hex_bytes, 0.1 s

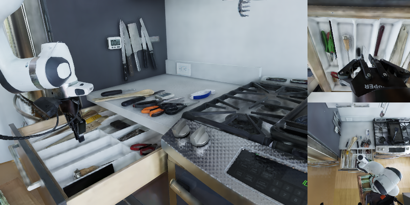R -304 367 702, 5 100 2, -67 2 74, 25. Camera 321, -2 33 94, 100 7 0

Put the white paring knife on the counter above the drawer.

80480284E7FF80380BB47
